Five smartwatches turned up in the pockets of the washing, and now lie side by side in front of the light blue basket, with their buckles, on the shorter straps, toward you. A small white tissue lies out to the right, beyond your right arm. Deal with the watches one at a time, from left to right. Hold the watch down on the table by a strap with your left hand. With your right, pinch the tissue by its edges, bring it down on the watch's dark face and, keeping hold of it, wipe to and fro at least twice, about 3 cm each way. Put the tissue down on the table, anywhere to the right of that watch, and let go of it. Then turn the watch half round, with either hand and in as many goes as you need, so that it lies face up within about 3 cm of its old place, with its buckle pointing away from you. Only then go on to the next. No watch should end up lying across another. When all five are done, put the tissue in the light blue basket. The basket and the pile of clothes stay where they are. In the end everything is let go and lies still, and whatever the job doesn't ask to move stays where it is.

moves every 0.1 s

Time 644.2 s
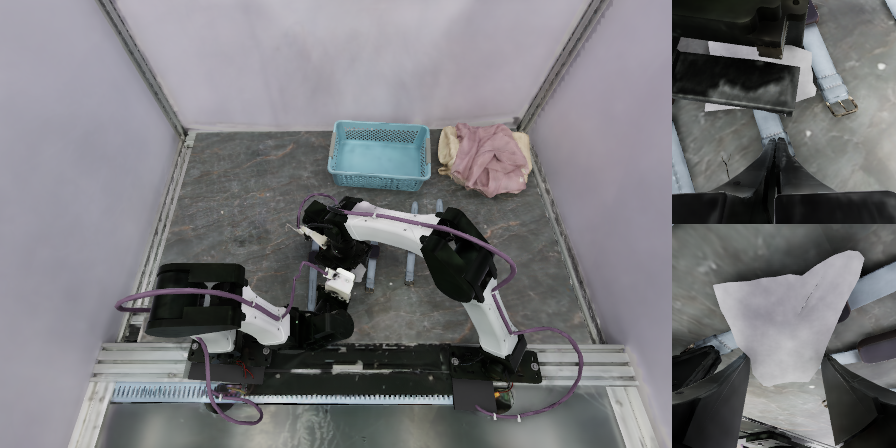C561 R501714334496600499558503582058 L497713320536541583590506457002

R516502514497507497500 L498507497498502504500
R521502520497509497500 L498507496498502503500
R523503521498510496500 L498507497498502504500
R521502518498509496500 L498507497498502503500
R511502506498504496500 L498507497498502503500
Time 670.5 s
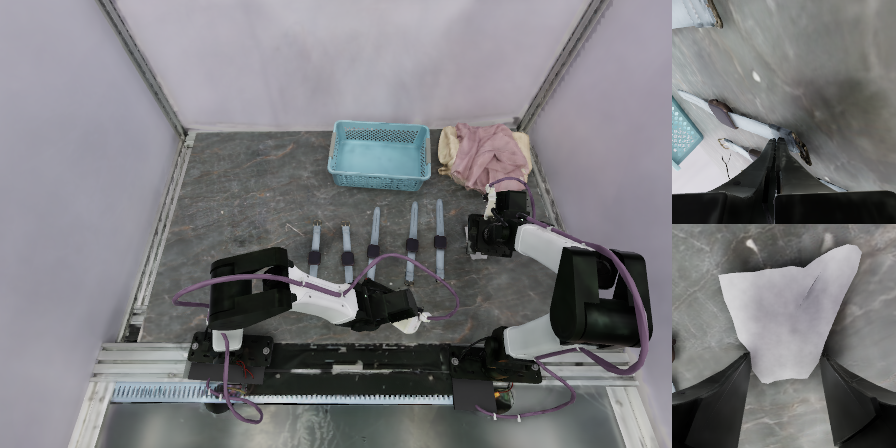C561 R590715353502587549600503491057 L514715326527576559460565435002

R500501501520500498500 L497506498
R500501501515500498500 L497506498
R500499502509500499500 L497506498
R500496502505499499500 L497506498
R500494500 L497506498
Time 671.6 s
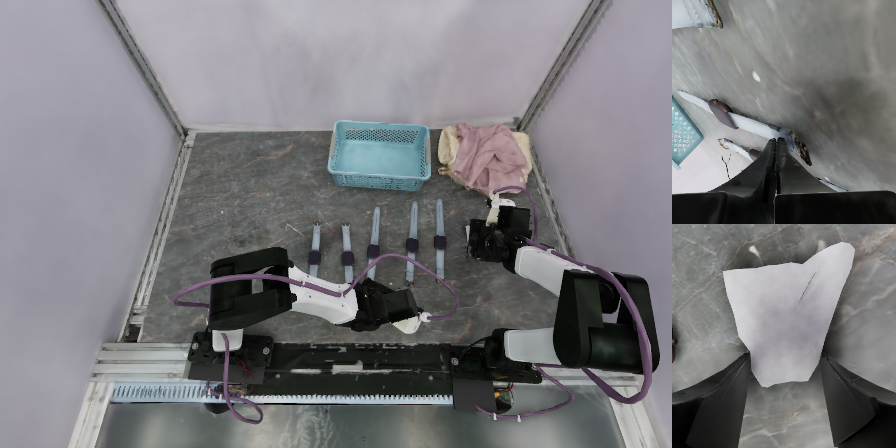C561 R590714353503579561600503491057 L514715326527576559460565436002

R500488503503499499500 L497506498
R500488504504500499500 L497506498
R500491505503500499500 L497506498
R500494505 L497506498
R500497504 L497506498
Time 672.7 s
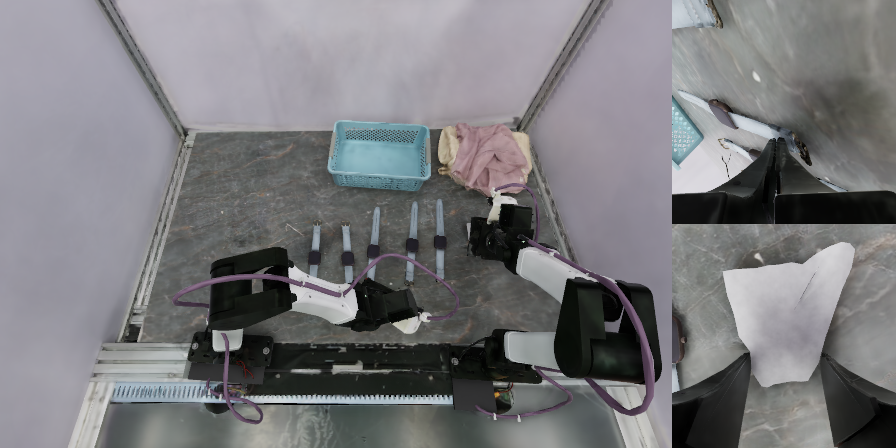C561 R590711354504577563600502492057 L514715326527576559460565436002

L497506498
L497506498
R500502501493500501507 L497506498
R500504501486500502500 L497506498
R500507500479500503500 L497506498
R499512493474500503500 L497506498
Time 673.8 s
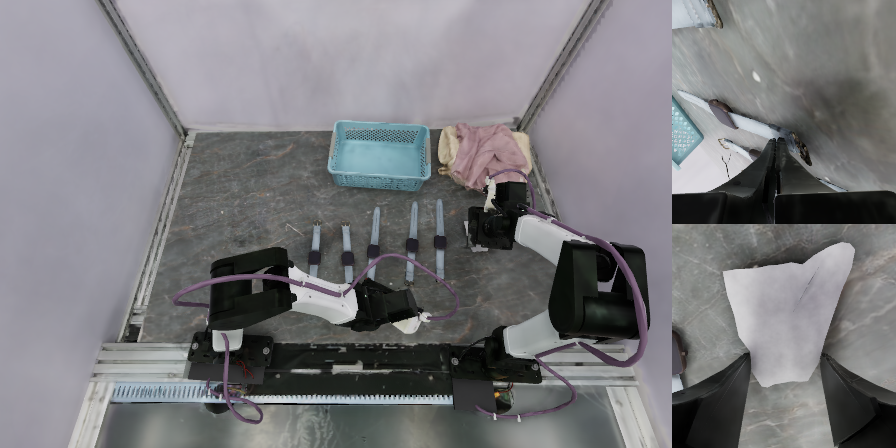C561 R590713357502589546600502491057 L514715326527576559460565436002

R499508488495500501500 L497506498
R500507489495500501522 L497506498
R500507490496500501522 L497506498
R500507490496500501516 L497506498
R499506492497500501500 L497506498
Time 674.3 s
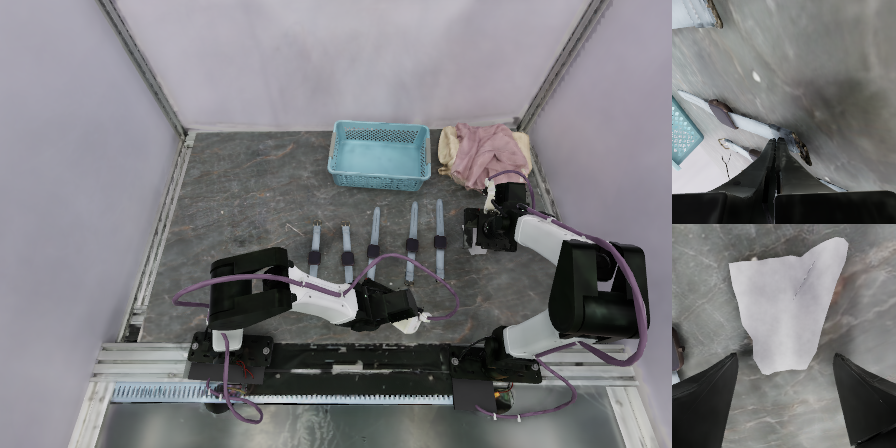C561 R590713356502590544600502491078 L514715326527576560460565436002

R499505494 L497506498
R499504495 L497506498
R499504496 L497506498
R499499497492500501500 L497506498
R499495499485500502500 L497506498
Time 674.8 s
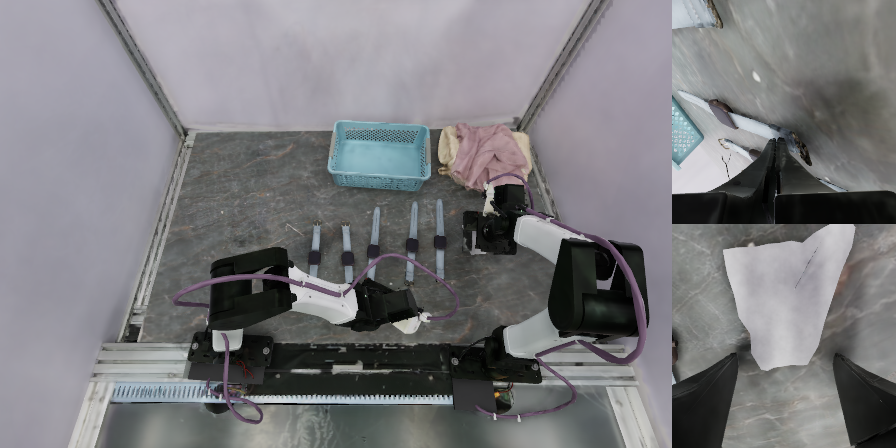C561 R590715353501592538600503491078 L514715326527576560460565436002

R500493503480500502500 L497506498
R500491508480500502500 L497506498
R499493503479500502500 L497506498
R499496498478500502500 L497506498
R499496497477500502500 L497506498
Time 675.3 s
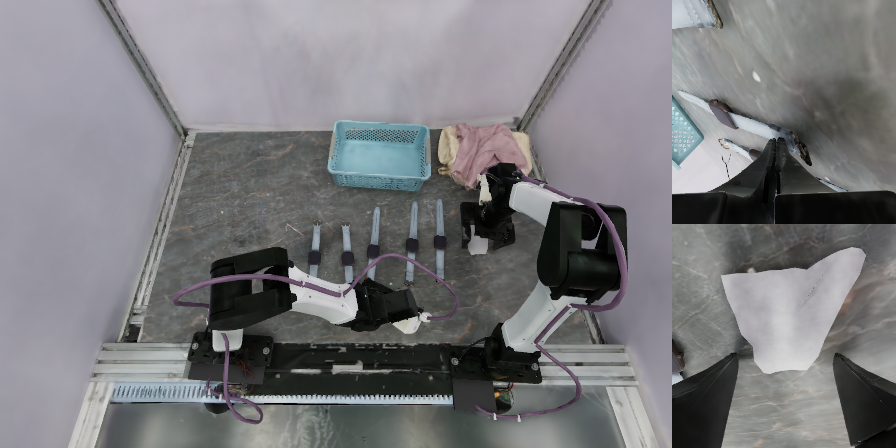C561 R590716357498599514600503491078 L514715326527576560460565436002

R499495498477500502500 L497506498
R499497497483500502500 L497506498
R499499493489501501500 L497506498
R499497491494501500500 L497506498
R500497496 L497506498
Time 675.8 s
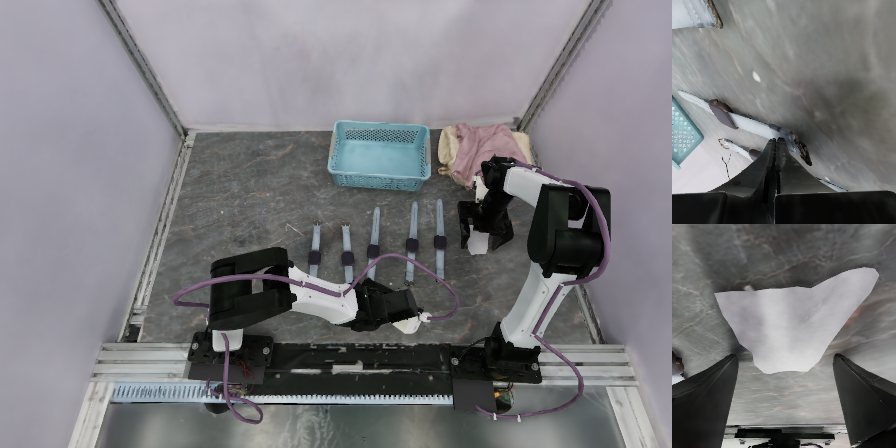C561 R590717357497600498600503491078 L514715326527576560460565436002

R500499499 L497506498
R500501499 L497506498
R500503499 L497506498
R500503498 L497506498
R500503498499501500500 L497506498
R500503498 L497506498
R500503498 L497506498
R500503498 L497506498
R500503498 L497506498
R500503498 L497506498
R500503498 L497506498
R500503498 L497506498
R500503498 L497506498
R499503498 L497506498
R499502498 L497506498
R499502497 L497506498
R500502497 L498506498
R500503498 L497506498
R500495499 L497506498
R500487500500500500500 L497506498
R500487500 L497506498
R500488501 L497506498
R501489506494502501500 L497506498
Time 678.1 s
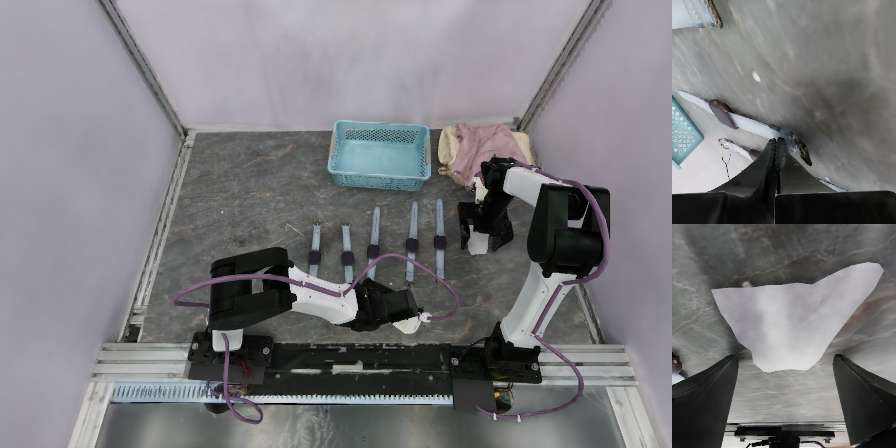C561 R590718356497600496600503491078 L514715326527576560460565436002

R501490511487503502500 L497506498
R501493512488503502500 L497506498
R500495506492502501500 L497506498
R499496498496502500500 L497506498
R499498500 L497506498
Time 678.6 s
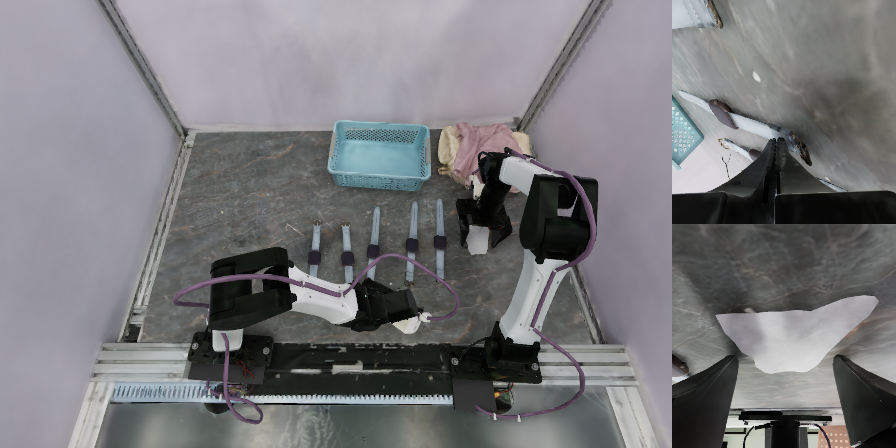C561 R590718359496599486599503490078 L514715326527576560460565436002

R500501501 L497506498
R500503501 L497506498
R500504501 L497506498
R500505500 L497506498
R499505500 L497506498
R499505500 L497506498
R499505500498502500495 L497506498
R500505500498502500495 L497506498
R500505500499502500490 L497506498
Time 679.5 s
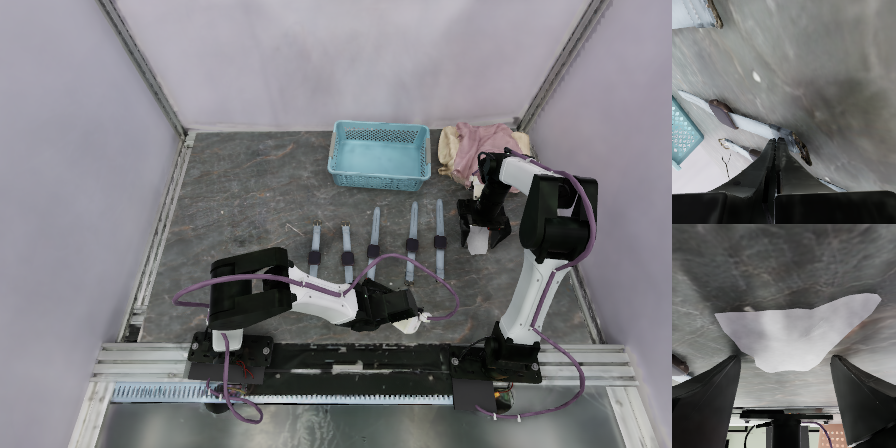C561 R590718358495599485599503489073 L514715326527576560460565436002

R500505501499501500490 L497506498
R500505502499501500490 L497506498
R500504502500501500490 L497506498
R500504503500501500490 L497506498
R500504504501501500490 L497506498
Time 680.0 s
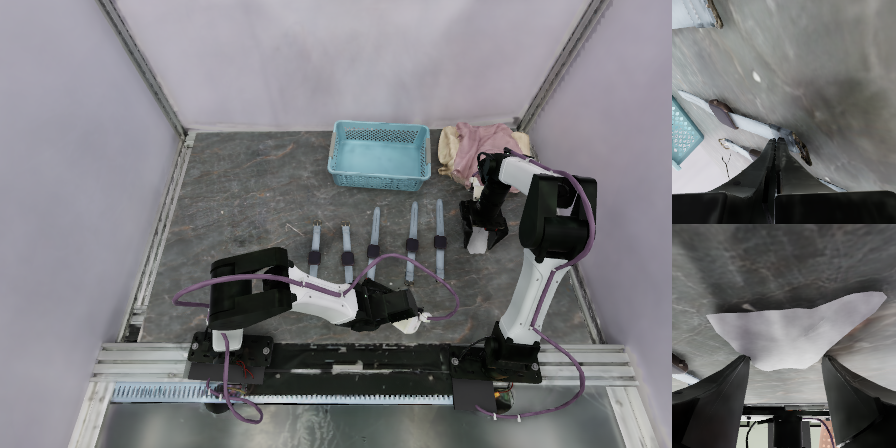C561 R590718357495598483599503488059 L514715326527576560460565436002

R500504504501500500490 L497506498
R501504504501500500495 L497506498
R501504504501500500495 L497506498
R501503504509500499495 L497506498
R501503504516500498505 L497506498
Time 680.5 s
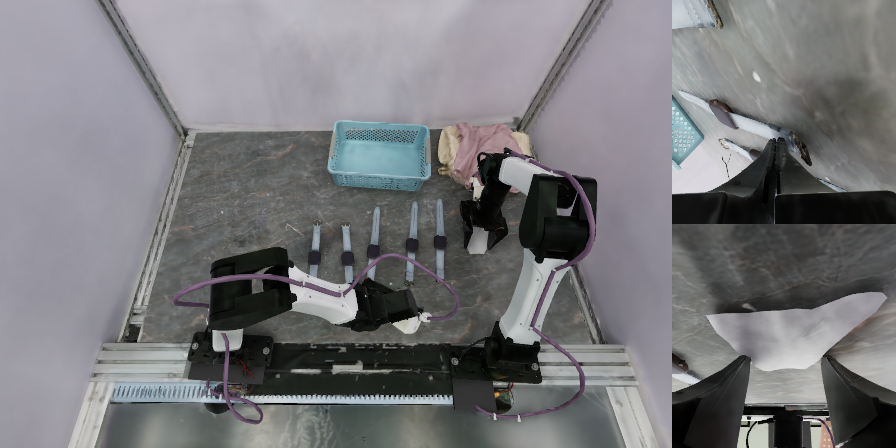C561 R590718357495599485599503488058 L514715326527576560460565436002

R501502504523500498500 L497506498
R501502507527500497500 L497506498
R501502508528500497500 L497506498
R501501508528500497500 L497506498
R501501507527500497500 L497506498
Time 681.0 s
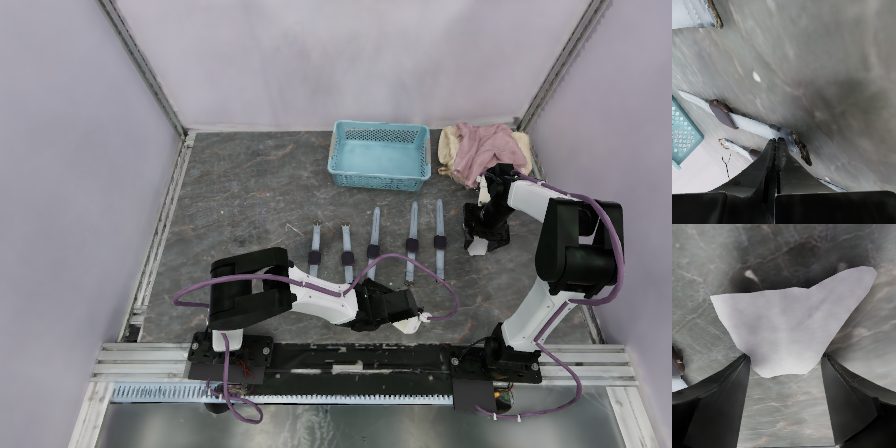C561 R590717356498599516599504488058 L514715326527576560460565436002

R501501506527499497500 L497506498
R501501506526499496500 L497506498
R501501506526499496500 L497506498
R501501506526499496500 L497506498
R502501506526500496500 L497506498
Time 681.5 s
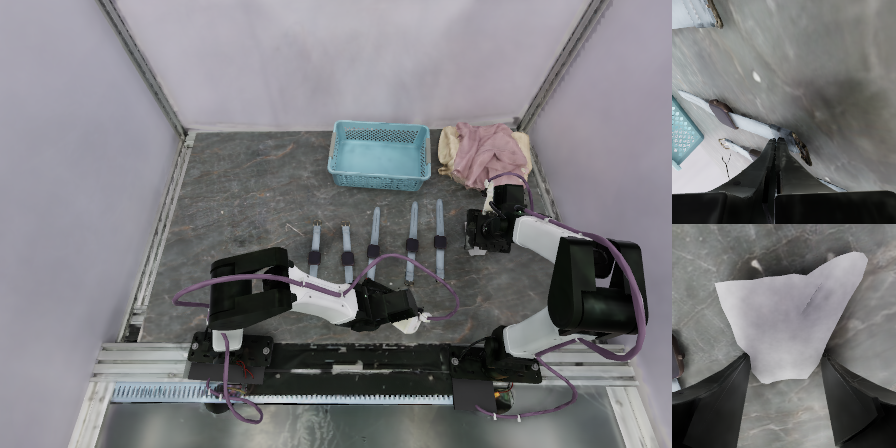C561 R590715356502588547599504489058 L514715326527576560460565436002

R502501506522500496500 L497506498
R502501505517500497500 L497506498
R502494506511500498500 L497506498
R500486503506500499500 L497506498
R500487500 L497506498
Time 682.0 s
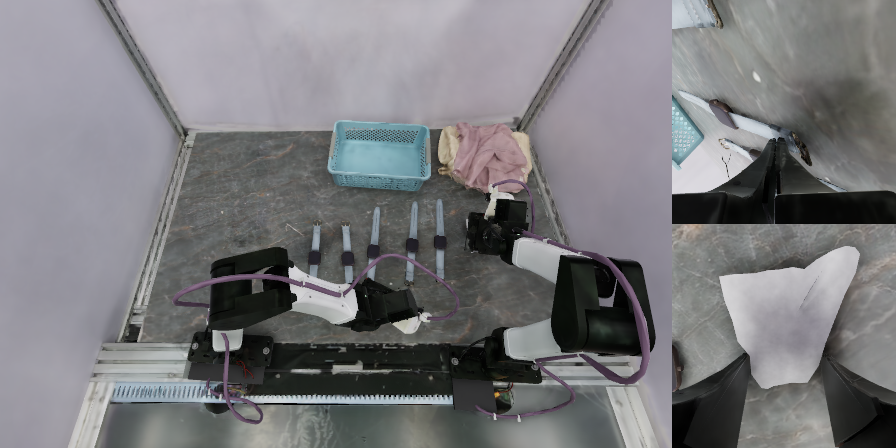C561 R591714358505578562599503489058 L514715326527575560460565436002

R499488500 L497506498
R499488500 L497506498
R499488500 L497506498
R499488500 L497506498
R499488500 L497506498
R499488502 L497506498
R499489505504499499500 L497506498
R500491507504499499500 L497506498
